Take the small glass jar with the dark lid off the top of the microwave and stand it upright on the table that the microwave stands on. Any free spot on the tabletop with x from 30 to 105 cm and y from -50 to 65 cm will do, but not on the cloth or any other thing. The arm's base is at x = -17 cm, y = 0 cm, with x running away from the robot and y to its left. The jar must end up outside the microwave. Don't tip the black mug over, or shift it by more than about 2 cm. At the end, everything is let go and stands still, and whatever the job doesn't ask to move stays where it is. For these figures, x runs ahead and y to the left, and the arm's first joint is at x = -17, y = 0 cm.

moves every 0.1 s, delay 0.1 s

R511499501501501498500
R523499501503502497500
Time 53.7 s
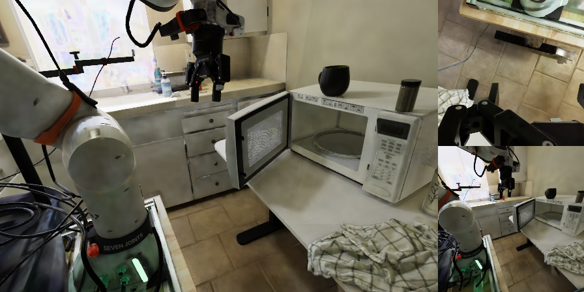C526 R488539389485594471434512574084e407468335

R537498502504503495500
R549496501505504494500
R549495501504504494500
R551494502504504494500
R553493502504504494500
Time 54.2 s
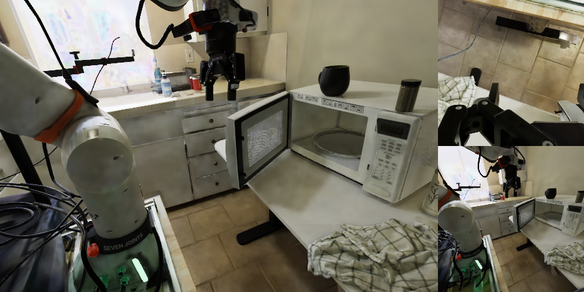C526 R501539390491597477438512577084e410466337

R556493503505504494500
R543493501503503496500
R544493501503503495500
R547493502504502494500
R553493503505503493500
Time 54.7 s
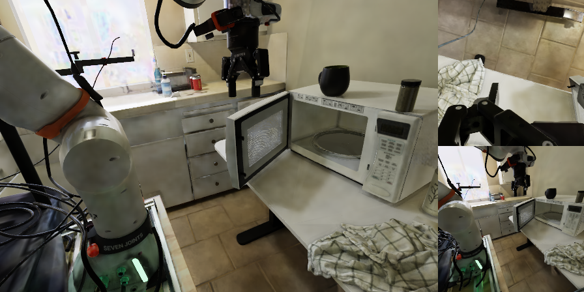C526 R516539391496598483443512581084e416464340

R542494501503502495500
R543494500503502495500
R547494501503502495500
R553494502504503494500
R543494501503502495500
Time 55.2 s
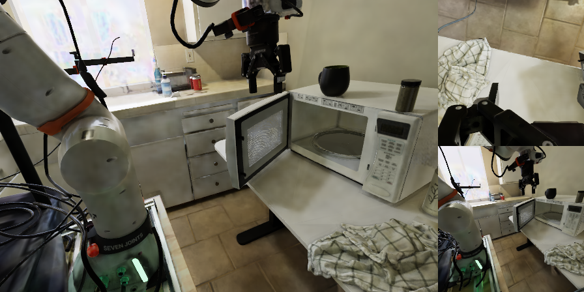C526 R530538393503599489447511584084e423462343

R545495501503502495500
R547495502503502494500
R553494503504503493500
R543495501503502495500
R545495501503502495500
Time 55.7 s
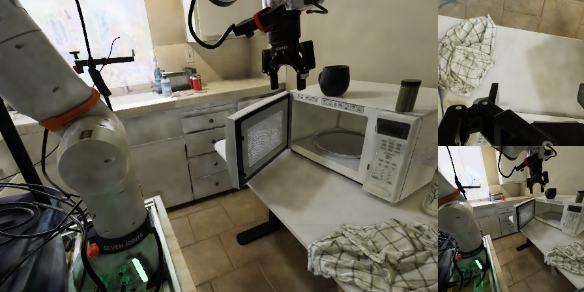C526 R545537394509599494451510587084e430461346

R547495502503503495500
R553495504504503494500
R542495502503503495500
R544496504504503495500
R547496505504503494500
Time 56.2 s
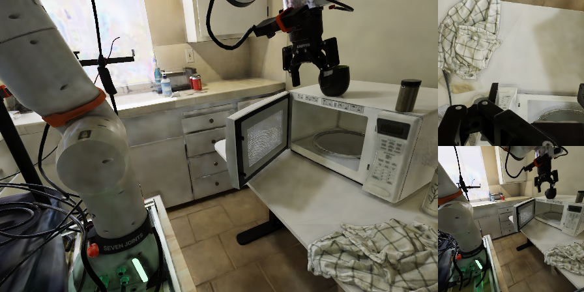C526 R558537395515599498455509589084e438461349

R553495507505504493500
R542496505504504495500
R543497506505504496500
R546497508506505495500
R552496509507505494500
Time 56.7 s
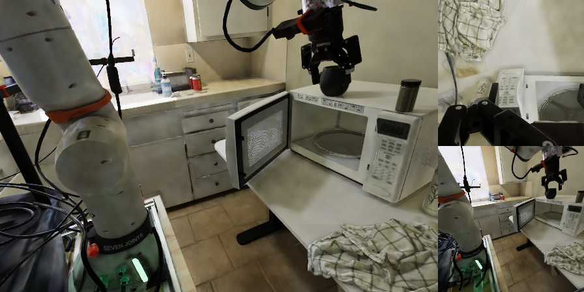C526 R573537397523597502458508590084e446461352

R541497507505504496500
R543498508505505496500
R546497510506505495500
R553496511507505494500
R542497508506504495500
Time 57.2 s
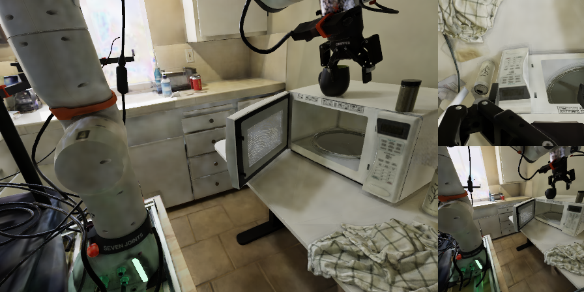C526 R587537400529595506462506592084e455463355

R544498508506505495500
R547498510506505495500
R552497512507505494500
R542497509505504495500
R544499509505504496500
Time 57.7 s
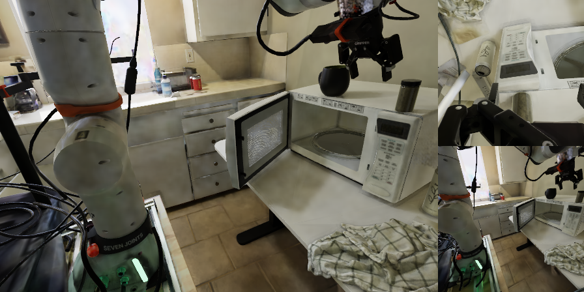C526 R601537403536593510466503594084e464466358

R544499510504503497500
R545497511504503497500
R544497510504503497500
R534498507503503498500
R529498506503502499500
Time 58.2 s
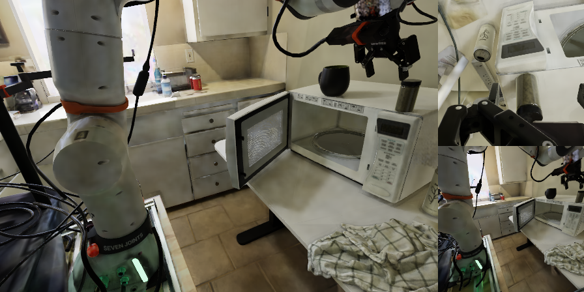C526 R613538406539591512468501595084e473470361

R526497506
R524496506
R521497505
R518498504
R516498503
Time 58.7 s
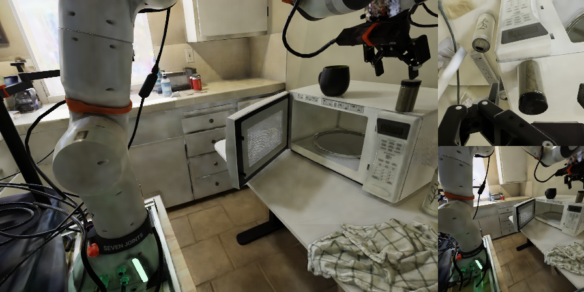C526 R620538408541590512469501595084e479474363

R515498503
R514497503
R512497502
R509497501
R506498500
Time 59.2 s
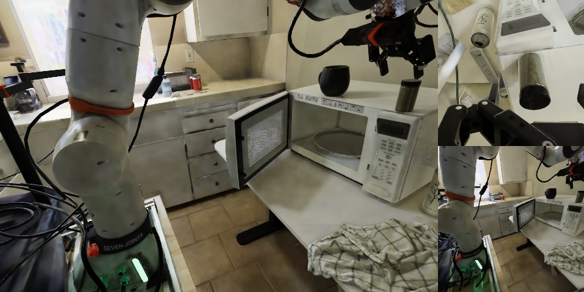C526 R623538408541590512469501595084e482476364

R504498500
R503497500
R503497499
R502498500
hold
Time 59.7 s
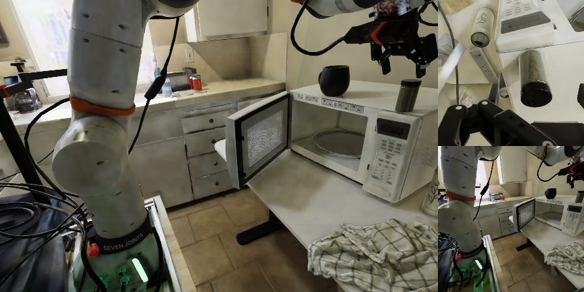C526 R624537408540591513470499595084e483477365

hold
hold
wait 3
R506506505
R512511509
R520521514499499499500
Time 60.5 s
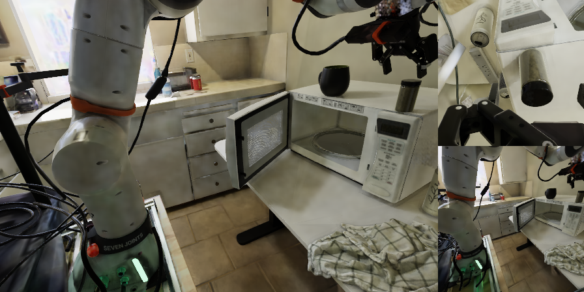C526 R625538409539591513470499595084e485478365

R527529517
R531535517
R533537516
R527525512
R523519510500500497500
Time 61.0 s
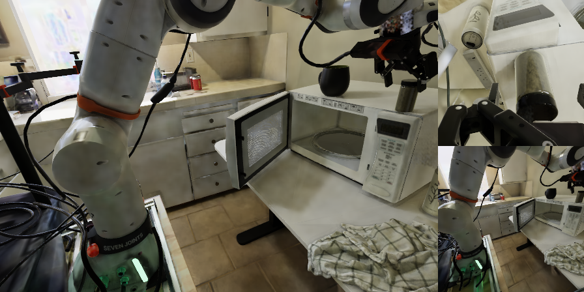C526 R632551413537592513469499595084e492485368

R519514508500500497500
R514507506500500497460
R511503505500501497460
R508499504500501497460
R506498503500501497460
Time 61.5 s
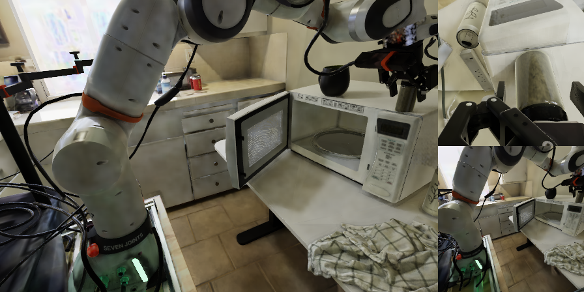C526 R635555415538592513469500595062e496490370

R505497503500501497460
R505498503500501497460
R504500502500501498460
R503500501500501498460
R502500500499501499460
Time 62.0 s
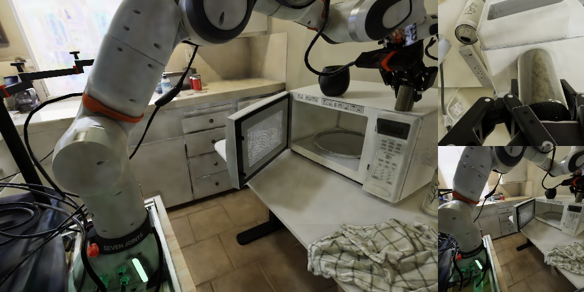C526 R637554416539591513469500595045e497490370

hold
hold
hold
hold
R500492498
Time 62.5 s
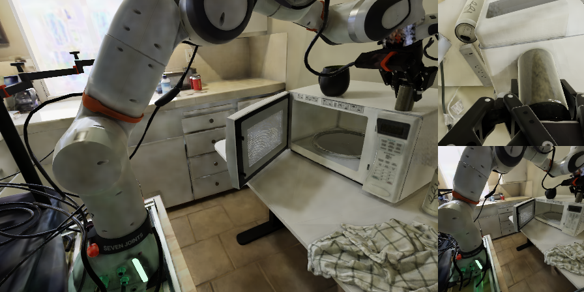C526 R637554416540591513469500595045e497490370

R500484498
R495473497
R489465496
R487471495
R486479495
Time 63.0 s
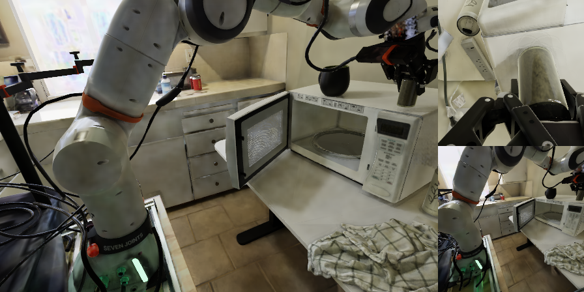C526 R637548416542590513470501595045e496490370

R488488495
R490495495
R490498496
R490498496
R491497497
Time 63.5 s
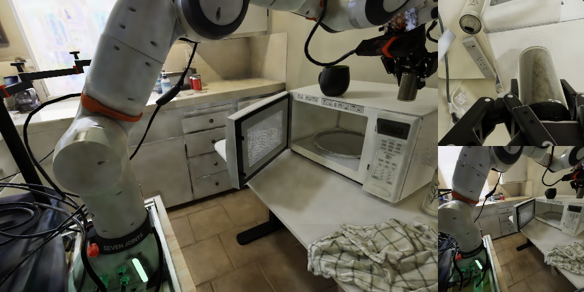C526 R636546415541590512470501595045e495488370

R493496497
R494497498
R496499498
R497501499
R499502500
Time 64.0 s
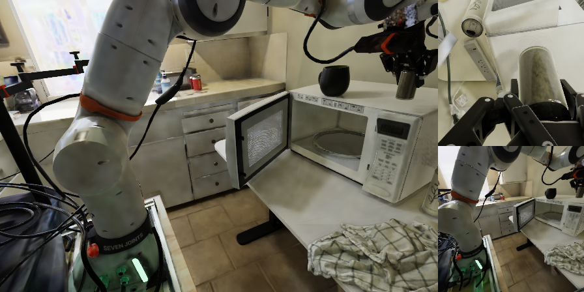C526 R634544415540591512470501595045e494487369

R500502500
hold
hold
R502499501
R502499501
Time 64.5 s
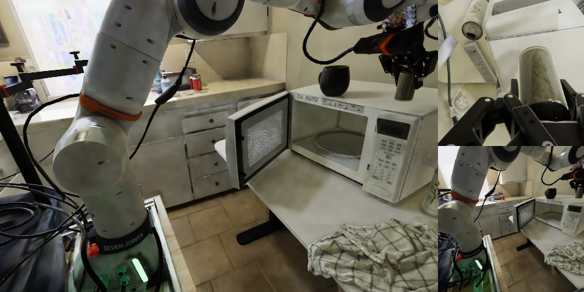C526 R634545415540591512470501595045e494487369

R502499501
R502499501
R502499501
R502499501
R502500501
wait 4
R487499499
R474498499501499500490
R459499499500498500490
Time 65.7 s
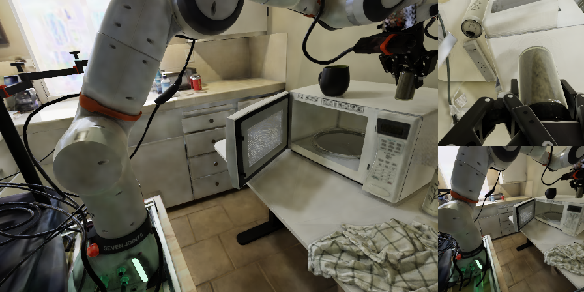C526 R633545415541591512469501595045e492485369

R447500498
R439501497500498501490
R450501496
R450507496501499501490
R451513497
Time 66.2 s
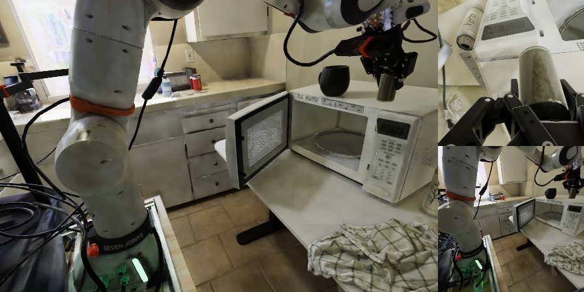C526 R619545416540591514466501594045e481476366

R449520499501499500490
R450528502500498501490
R453533504
R458536504501498500490
R470526503
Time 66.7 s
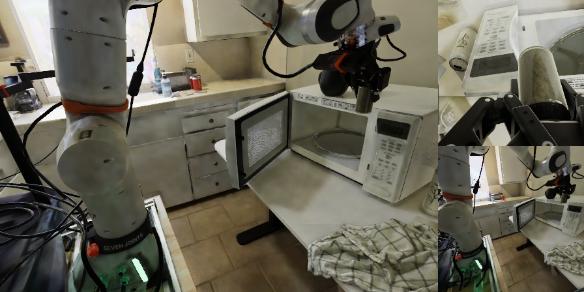C526 R604557417539591515463501593045e472470364

R475528502
R479531502
R480537504500499500490
R485528504
R488531505
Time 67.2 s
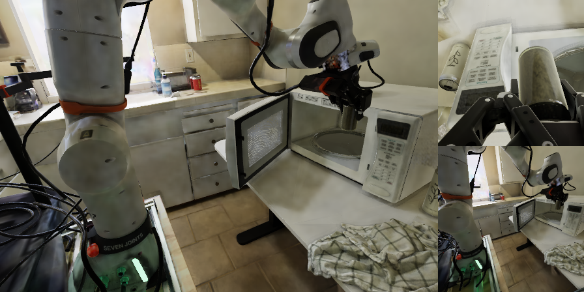C526 R597568417539591515462501592045e471469364

R492534506501499500490
R494542506
R497535506
R498537506
R500539506501499500490
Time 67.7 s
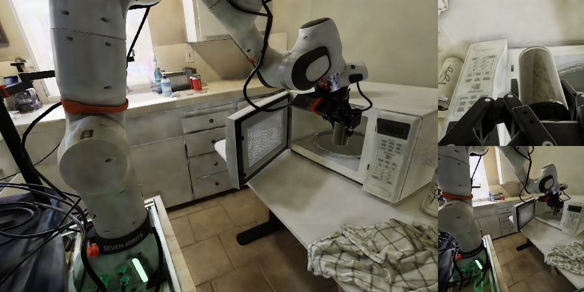C526 R594581418539591516461501592045e474471365

R499544507
R500535506
R501537506501499500490
R502539506
R502544506501498500490
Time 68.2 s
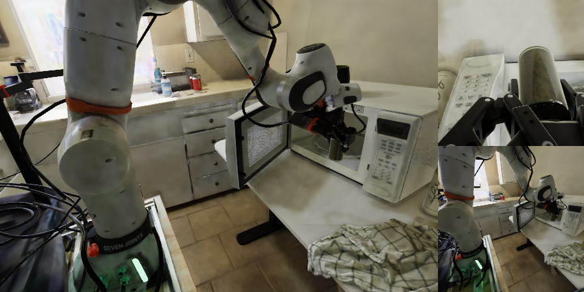C526 R592595419539591517460500591045e480475368

R502535505
R503538505
R504539504
R505544504
R505535504
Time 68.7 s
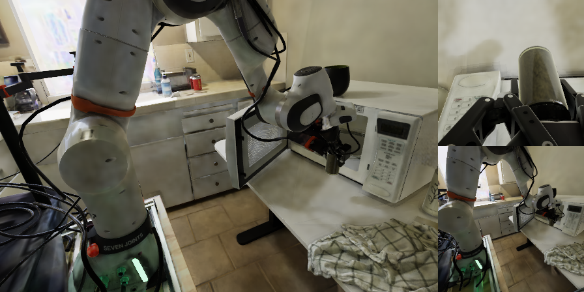C526 R591609419538591517459500591045e486481371

R506538504
R508541504
R509532504
R510531504
R511528504
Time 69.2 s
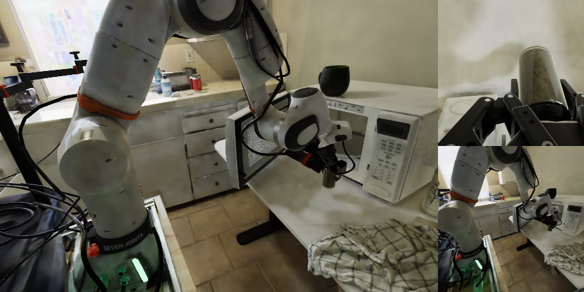C526 R590622419538591517458500591045e492487374

R511522504
R511519504
R511514504
R511511503
R510508503
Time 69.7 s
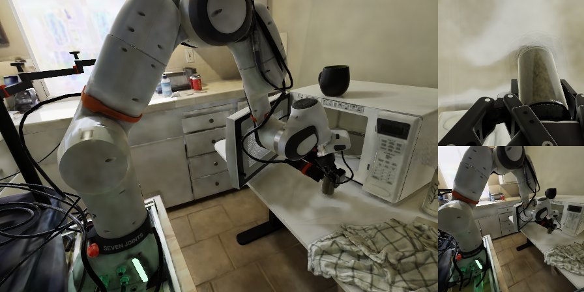C526 R590628420538591518458500591045e495491376

R509507503
R509505502501500499539
R509504502501500499539
R509504502500500500539
R508505502500500500532
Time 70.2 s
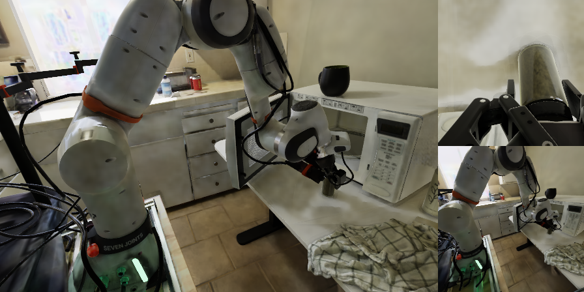C526 R591628420539590518458500591061e496493376

R506505501500500500523
R504506500500500501514
R502504499500500501505
R500502499
hold
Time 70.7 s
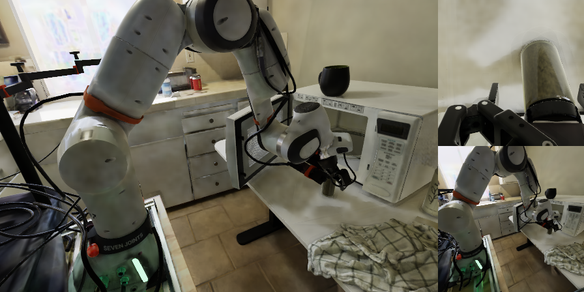C526 R593630420539590518458500591084e497494376

R497499502
R497498502
R497499501
R498499500
R499498499
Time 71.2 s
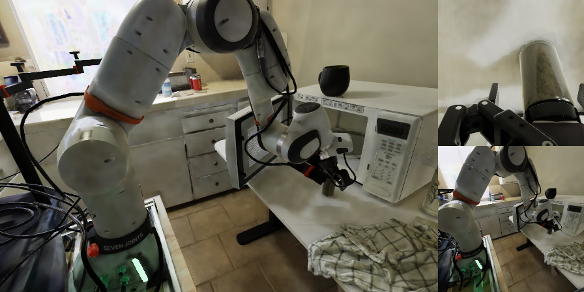C526 R593630420539590518458499591084e497494376

R494486496
R490475495
R480457490
R469443486
R459435481
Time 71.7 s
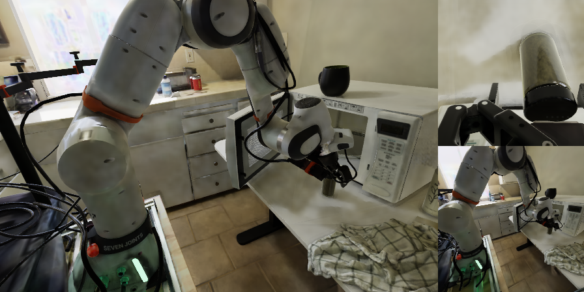C526 R592623420539590519458499591084e493489374

R451432478
R458451481
R467470485
R477488489
R485498492
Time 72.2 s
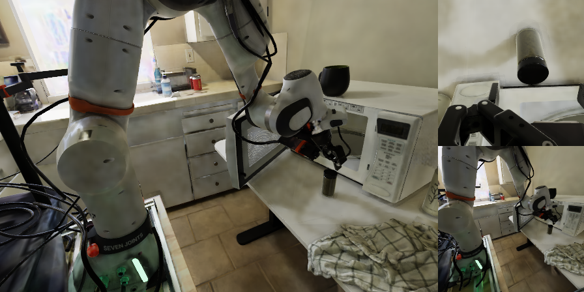C526 R583605416539590518458499591084e481476368

R490501494
R494500496
R498497499
R500495500
R501496501
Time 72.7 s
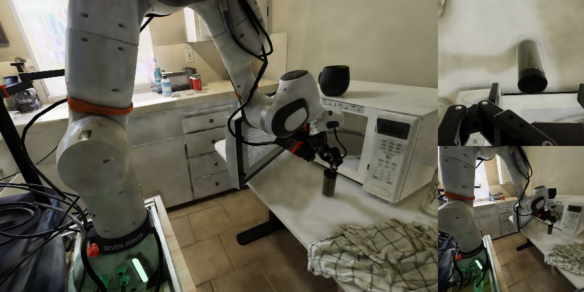C526 R580606414538591518458500591084e479475368

R501497501
hold
hold
hold
hold
